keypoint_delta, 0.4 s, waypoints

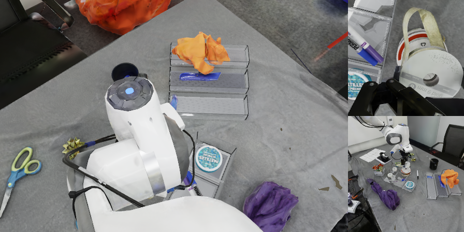R -65 688 211, 0 100 -1, -97 0 23, 82. Camera 804, 0 89 45, 100 0 0

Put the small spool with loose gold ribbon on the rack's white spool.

R501530498462500510539500491
